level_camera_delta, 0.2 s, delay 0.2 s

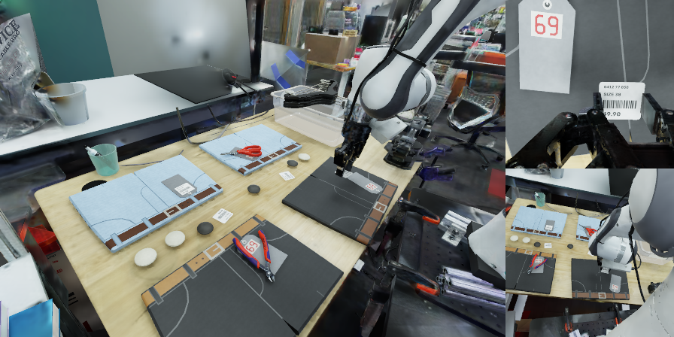R 312 406 622, 3 100 -2, -75 0 -66, 42. Camera 481, 4 56 83, 100 -7 0

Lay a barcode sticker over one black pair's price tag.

R533485506503503504459
